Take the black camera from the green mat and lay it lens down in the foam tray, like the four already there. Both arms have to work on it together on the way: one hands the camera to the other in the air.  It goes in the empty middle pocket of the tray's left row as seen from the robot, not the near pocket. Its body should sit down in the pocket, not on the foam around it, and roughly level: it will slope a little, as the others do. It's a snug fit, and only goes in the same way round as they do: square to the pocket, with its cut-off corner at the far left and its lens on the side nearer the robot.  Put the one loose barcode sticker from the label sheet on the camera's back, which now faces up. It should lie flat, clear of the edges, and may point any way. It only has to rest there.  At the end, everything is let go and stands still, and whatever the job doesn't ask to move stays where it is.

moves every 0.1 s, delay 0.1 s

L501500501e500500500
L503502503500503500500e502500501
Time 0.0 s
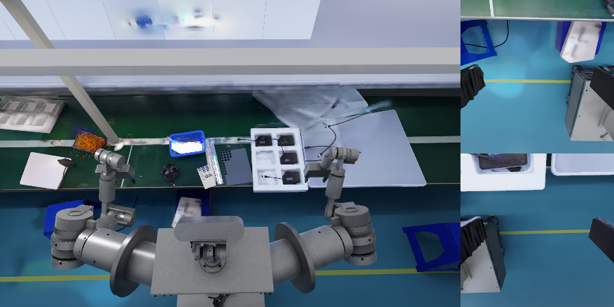C561 R618831384503600496600497498096e625812333 L349830385501600497600499501096e345813334

L506504507500506499500e503499502
L509506511499509499500e504498504
L511508513499512499500e506498505
L514509516500514498500e508498505
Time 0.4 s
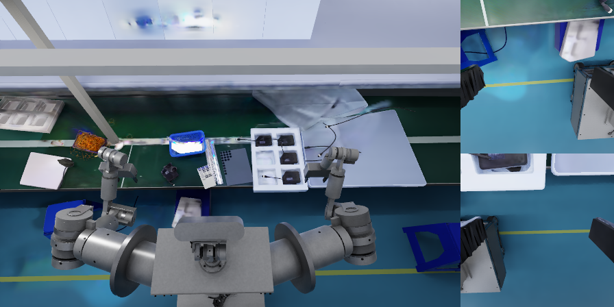C561 R618831384503600496600497498096e625812333 L352832389502600497599498489096e347813335

L516510518500516498500e509497507
L518512520500518499500e510497508
L520514522500520499500e510496509
L521515522500521498500e511495509
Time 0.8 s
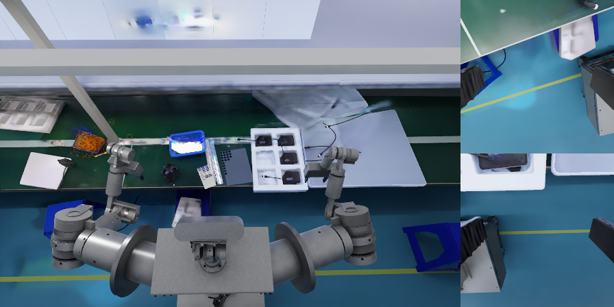C561 R618831384503600496600497498096e625812333 L361838399503600496591496459096e351811339

L522515522500522498500e512495509
L524516523501523498500e513494510
L524517523501524499500e513494510
L524518522501525499500e513493511
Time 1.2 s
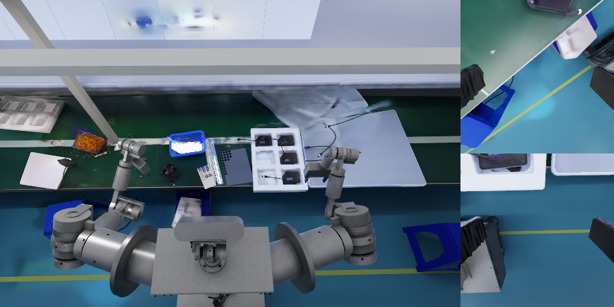C561 R618831384503600496600497498096e625812333 L370845408505600496573494432096e356809343

L523518522501525499500e513493511
L522518520501525499500e513492511
L522518520501525499500e513492511
L521518519501525500500e514491511
